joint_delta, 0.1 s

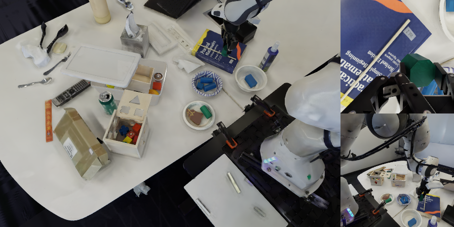R joints -58 44 32 -113 -37 136 -67, 490 -244 134, -18 3 -98, -89 42 18, 43. Camera 60 470 978, 35 -30 -89, -63 -78 1

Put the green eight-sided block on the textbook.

R533592474665527410476461
